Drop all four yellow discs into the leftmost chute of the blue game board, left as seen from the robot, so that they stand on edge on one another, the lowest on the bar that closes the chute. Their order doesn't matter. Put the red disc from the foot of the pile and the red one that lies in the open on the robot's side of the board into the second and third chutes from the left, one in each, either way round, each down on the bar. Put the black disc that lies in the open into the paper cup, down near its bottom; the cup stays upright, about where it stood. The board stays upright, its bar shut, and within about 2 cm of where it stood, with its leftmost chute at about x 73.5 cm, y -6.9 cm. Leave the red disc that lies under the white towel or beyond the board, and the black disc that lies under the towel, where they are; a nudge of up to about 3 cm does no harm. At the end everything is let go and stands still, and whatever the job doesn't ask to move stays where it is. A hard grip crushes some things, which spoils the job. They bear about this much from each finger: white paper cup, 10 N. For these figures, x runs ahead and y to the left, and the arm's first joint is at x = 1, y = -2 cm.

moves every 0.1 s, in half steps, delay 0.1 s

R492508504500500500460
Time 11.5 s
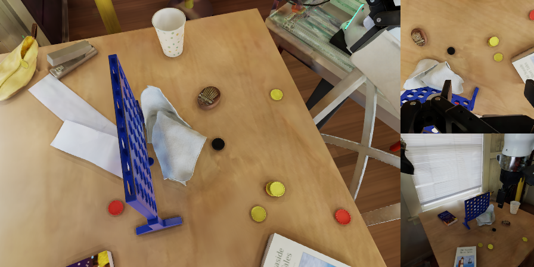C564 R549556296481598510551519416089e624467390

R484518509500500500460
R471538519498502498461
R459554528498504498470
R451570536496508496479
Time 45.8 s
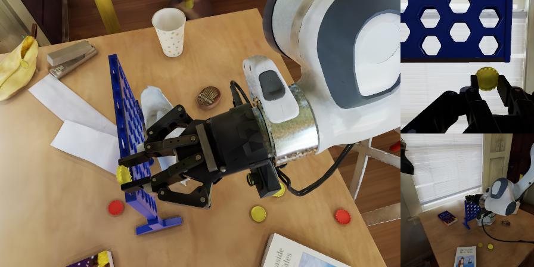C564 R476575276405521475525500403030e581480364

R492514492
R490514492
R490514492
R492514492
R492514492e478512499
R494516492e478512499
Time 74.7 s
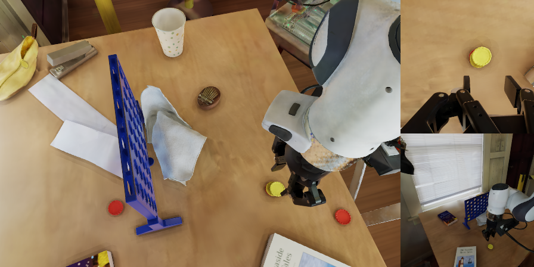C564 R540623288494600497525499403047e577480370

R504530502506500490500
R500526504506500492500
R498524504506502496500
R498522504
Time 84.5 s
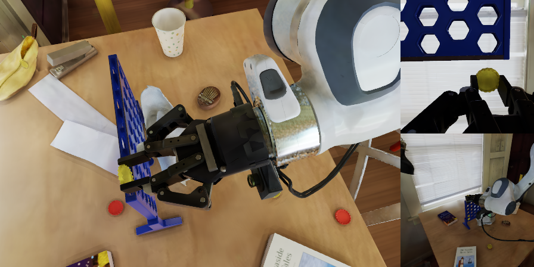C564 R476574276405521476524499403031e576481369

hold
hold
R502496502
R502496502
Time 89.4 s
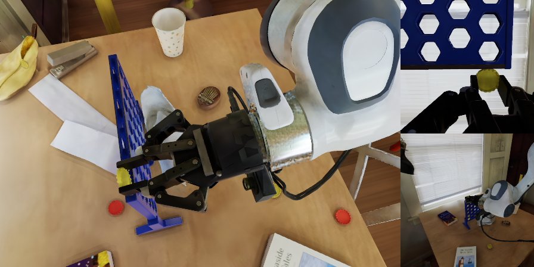C564 R475576276405520476524500403031e573483369

R500486496
R500488496
R500494498
R500498500
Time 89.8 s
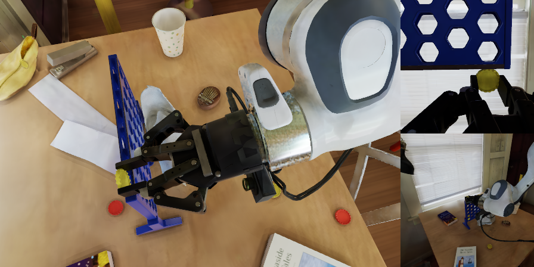C564 R474576275405520476524499403031e573483369

R502502502
R500502502
R500502500
R500502500
R498500500
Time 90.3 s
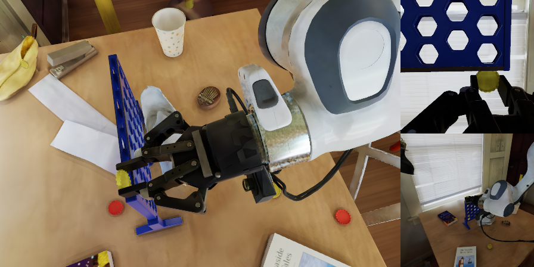C564 R474577275405521476524499403031e573483369

hold
R496498500
R496498500
R498498500
R502498502
R506496502
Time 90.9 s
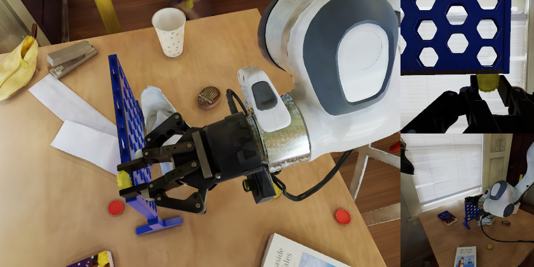C564 R474578275405521476524499403031e572483369

R506496502
R506496502
R506496504
R506496504
R504496504
R504494504
R504494502
R504494502
R504494502
R504494502
R502494502
R500494504
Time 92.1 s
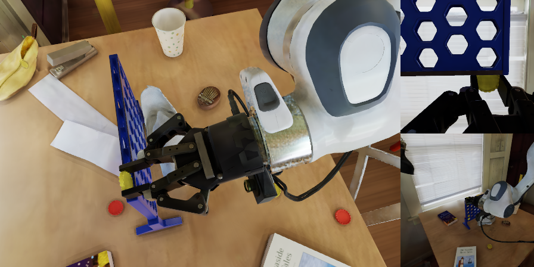C564 R475578275405521476524499403031e572483369

R500496504
R498498504
hold
hold
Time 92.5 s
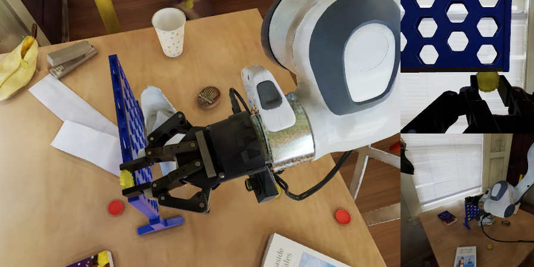C564 R475577275405520476525500403031e573483369

hold
hold
hold
hold
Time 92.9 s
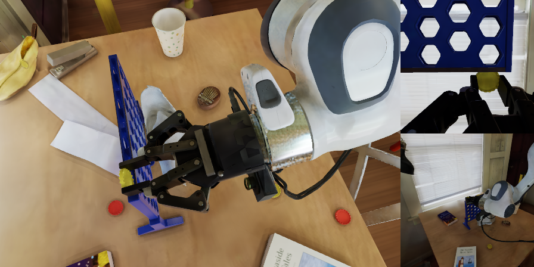C564 R475577276405520476524500403031e573483369

hold
R500500498500498500517
R500500498500500500516
R500500498500500500516
R500500498500500500510
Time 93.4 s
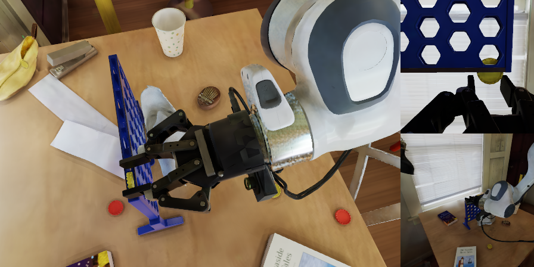C564 R475577276405520476524500403042e573483369

R512498502
R524494505
R551490514
R573486521500500496500
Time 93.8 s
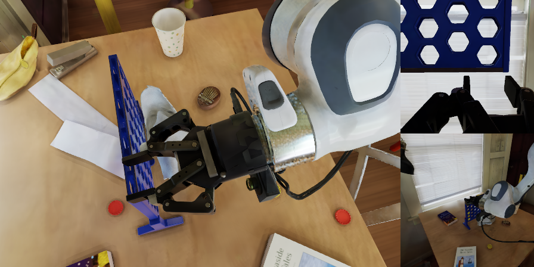C564 R477578276405520476525500403047e574482369

R593488527501500486500
R603492530505500474500
R589494527505500472500
R587502529511498466500
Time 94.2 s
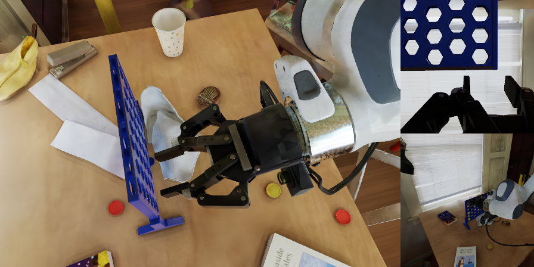C564 R488578278407528477524499403047e582477370

R587512531514498459500
R565514526513498469500
R567520524513498467500
R573532521513496462500
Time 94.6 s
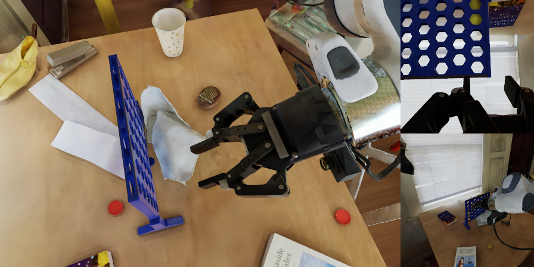C564 R500579281413545478523498403047e592472373

R559530516511496468500
R561534516513496465500
R567542518512496460500
R555536514511496468500
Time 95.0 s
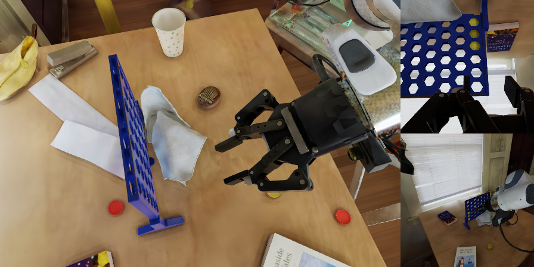C564 R509584283423561481523499403047e597471374

R556540512511494466500
R561548514513494462500
R550540510511494468500
R552548510511494464500
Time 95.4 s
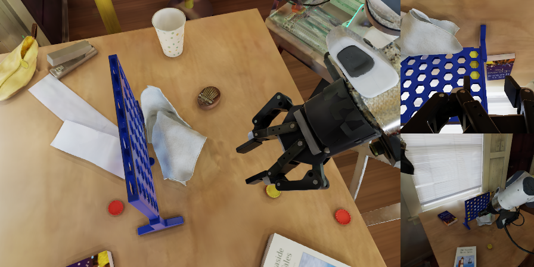C564 R517591285436575485522499403047e598470374

R556556510510494460500
R544546506509494468500
R546558502509494464500
R550568500508494458500
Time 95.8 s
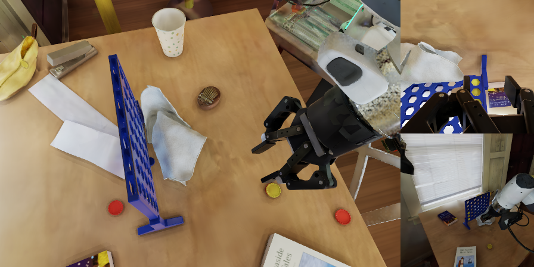C564 R525597287449586489522501402047e598471374

R540560497507494464500
R540568497506494460500
R542578496508494456500
R532564495507494464500
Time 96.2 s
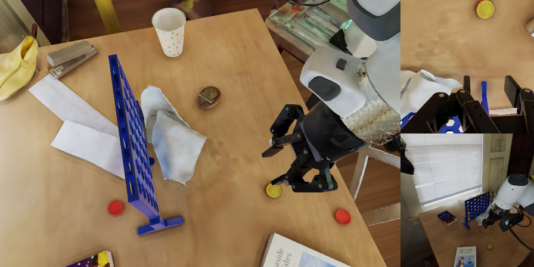C564 R531605289465594493522500402047e593472374

R530570491508494460500
R528574487508494456500
R521560485507496462500
R515562479503496468500
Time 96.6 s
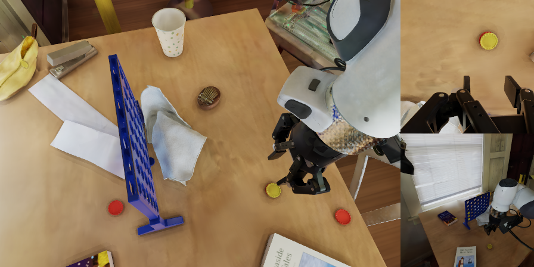C564 R536615291483598498523502403047e584476373

R511558478501496474500
R509554480501496478500
R505550482501496482500e438544490
R499542484501496484500e448538490
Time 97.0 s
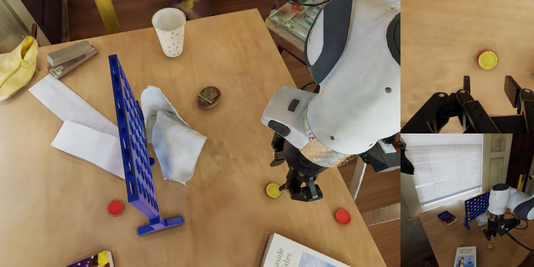C564 R539623291494600499523501403047e574481373

R497532484502496488500
R497524482500496492500
R497520482500496494500
R497520484
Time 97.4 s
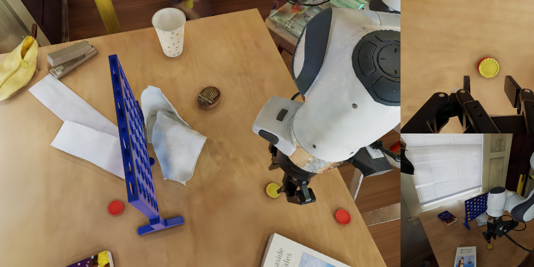C564 R540628291498600500523500403047e570484372

R495522484
R493524484
R491520484
R491514482
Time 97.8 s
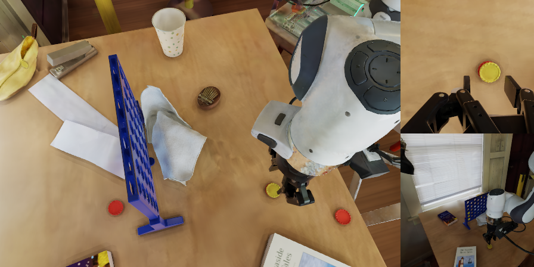C564 R541631291500600501523501403047e568485371

R491508482
R491506482
R493504484
R496504488
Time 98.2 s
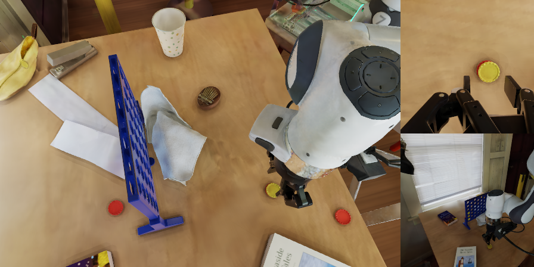C564 R540632290500600500524500403047e567487371

R498502494
hold
hold
hold
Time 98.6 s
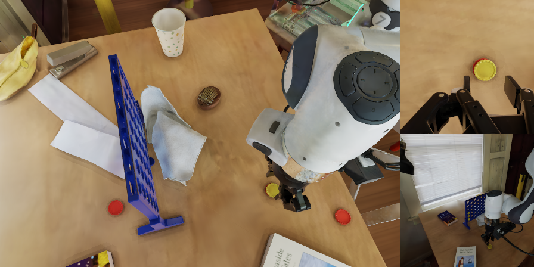C564 R539632288500600499524499403047e565488370

R500498504
R500498504
R500498504
R500498504
R500498504
R500498504
R500498504
R500498504
R500498504
R500498504
R500498504
R500498504
R500498504
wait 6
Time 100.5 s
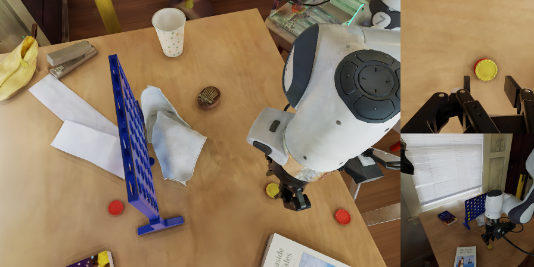C564 R539632289500600500525500403047e566488370

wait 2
R502510496
R502520492
R500528492
R502534490
R502538488
R501534484
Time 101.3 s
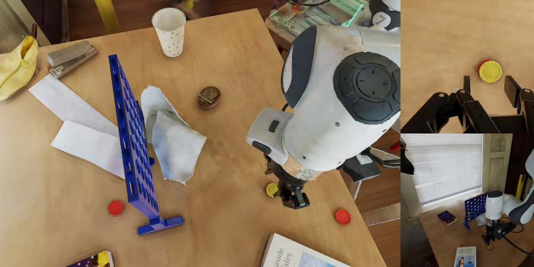C564 R539634290500600501526501404047e565488370

R501532480
R499532476496504500500
R497528476496504500500
R497528474496506500500
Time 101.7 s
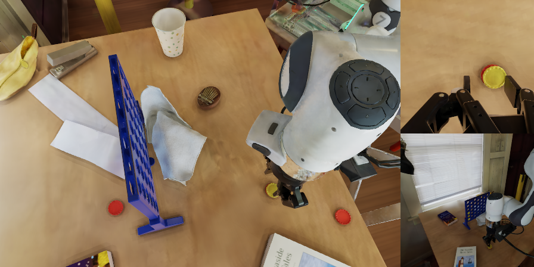C564 R540637291500600502527502404047e564489369

R497528474496506498500
R497524474496506498500
R497522476496504498500
R497520476496504500500
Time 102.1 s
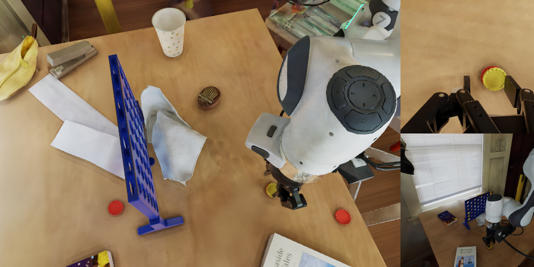C564 R540638291500600502527502404047e563490369

R497518478496504500500
R497516478496504500500
R499516476496506500500
R499514480496504500500
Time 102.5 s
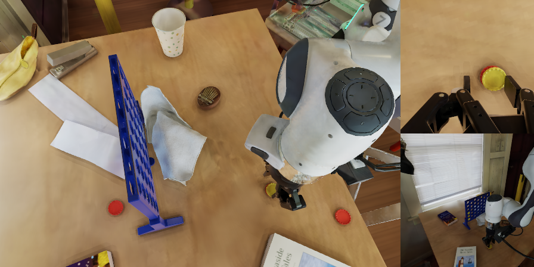C564 R539639290500600502526502404047e563491368

R499512486
R500506492
hold
hold
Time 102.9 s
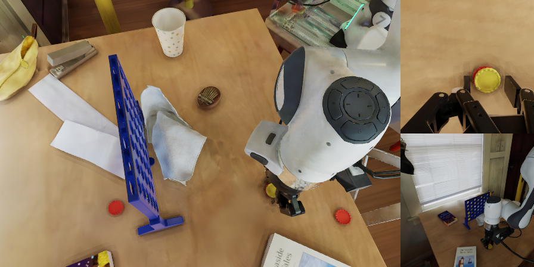C564 R539641288500600500525500403047e561493367

R500496502
R500496502
R500496504
R500496504
R500496504
R500496504
R500496504
R500496504
R500496504
R500496504
R502498504
R502498504
R502500504
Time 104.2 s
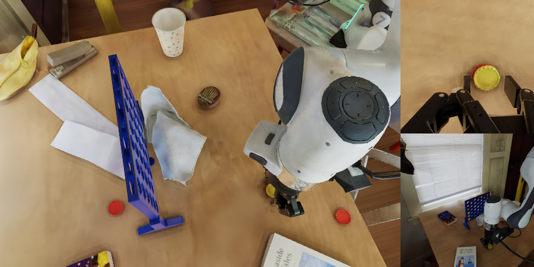C564 R539640288500600500525500403047e561493367

R502500504
hold
hold
hold
hold
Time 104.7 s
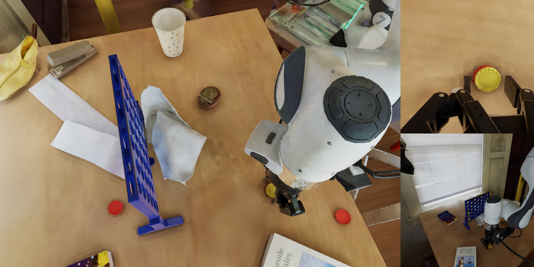C564 R539640288500600500525500403047e562493367

hold
R500500500500500498460
R500500500500500498460
R500500498500500498460
R502500498500500498466
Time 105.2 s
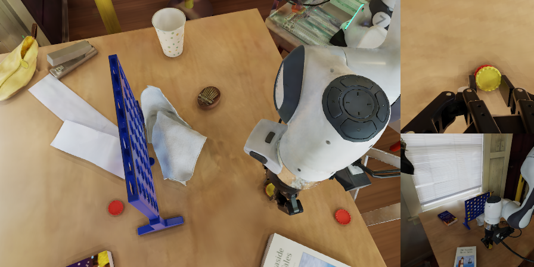C564 R539640288500600500525500403033e562493367

R502500498500500498470
R502500496500500498470
R504488498500500498470
R504474498
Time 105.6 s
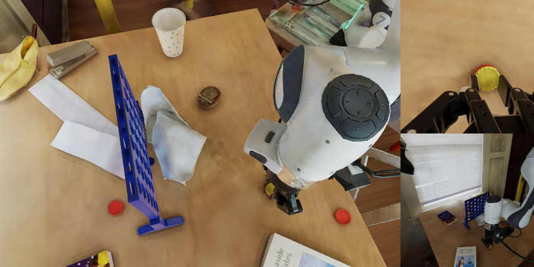C564 R539640288500600500524500403030e562492367

R502448500
R500426506
R494392510
R489366514
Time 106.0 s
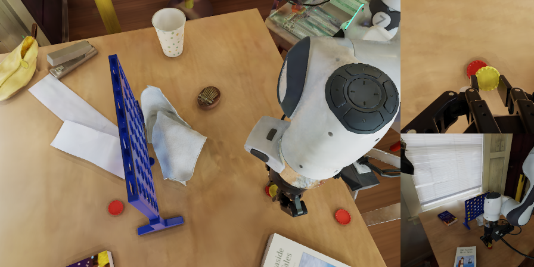C564 R539634286502600498524498403030e564489370

R477360515501498518490
R467362517499498534490
R461380519496498546490
R461394515494500552490
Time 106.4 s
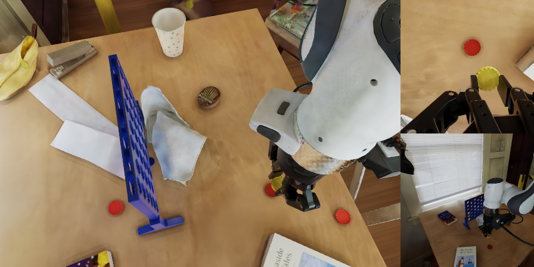C564 R535615285494600496525497403030e575480374

R452404512490502556490
R444408508488502558490
R438412502486502557490
R434416496484504557490
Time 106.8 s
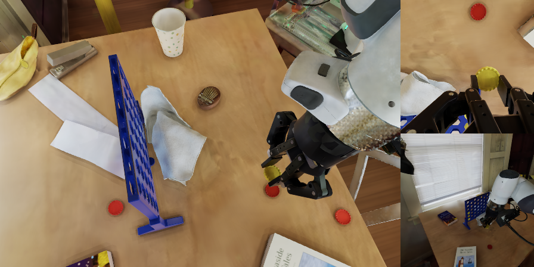C564 R528602286469595492527500404030e591472375

R432418491484504555490
R429422485482502555490
R427426479482502553490
R421426473480500553490
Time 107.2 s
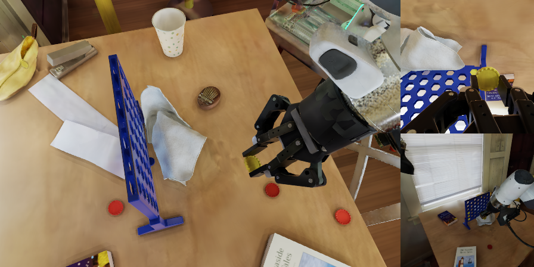C564 R518591286444581487526502403030e598470375

R415430469480502553490
R411432467480502555490
R409438463480502553490
R408446457480500553490
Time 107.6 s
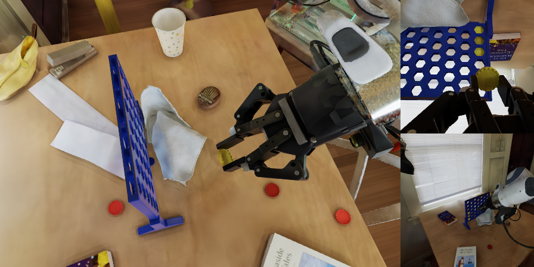C564 R507582285423562481526503403030e598470375

R406456455478498551490
R404466454478498549490
R406478453480498541490
R414490455483498531490
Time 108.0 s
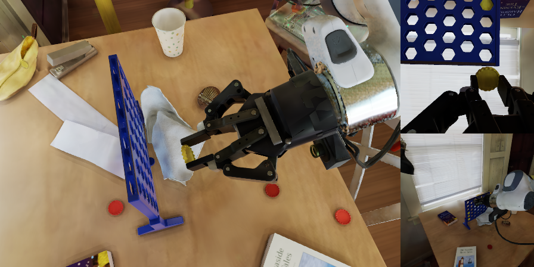C564 R494574283410536477525503403030e592472374

R426496457487498523490
R436500460489498518490e435534478
R453502466490498512490
R461504467490498508490
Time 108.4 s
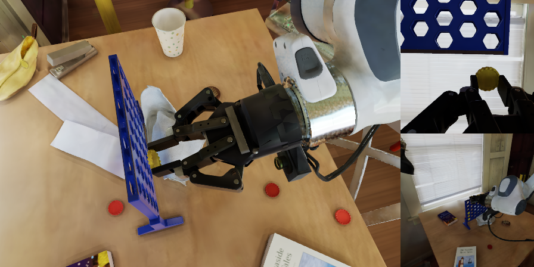C564 R484572280406524476525502403030e584476373

R467506469492498504490
R469506473494498504490
R469508475494498502490
R469510475
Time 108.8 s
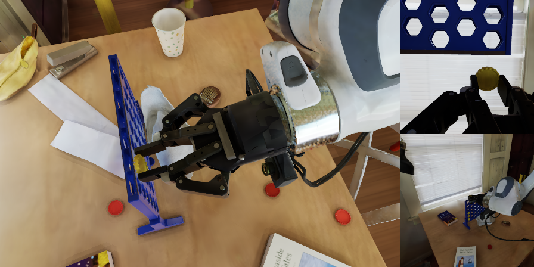C564 R481573279405521476525502403030e580478372

R469510475
R473510475
R479510477
R483508479
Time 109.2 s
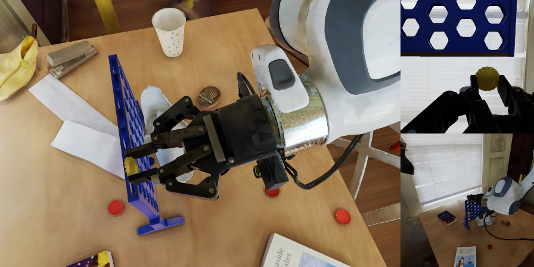C564 R478573278405521476525501403030e578479371

R487508478
R489506480
R489506480
R489504480
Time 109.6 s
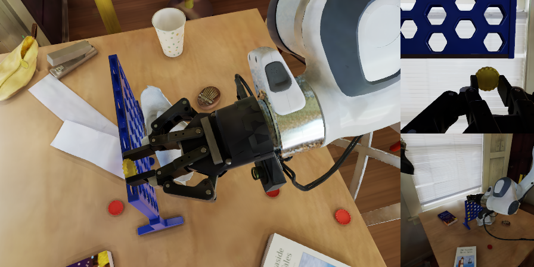C564 R477574278405521475525500403030e577480371

R491504484
R494504488
R496504494
hold
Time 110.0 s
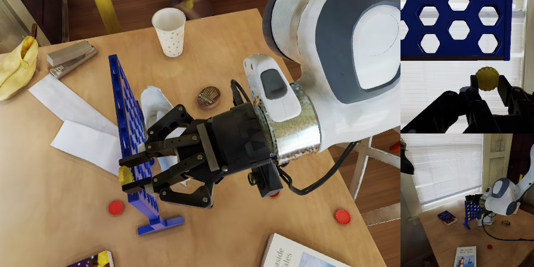C564 R476574276406520474526500403030e576481370

hold
R502496502
R502496502
R502496502
R502496504
R502496504
R502496504
R502496504
R502496504
R502496504
R502498504
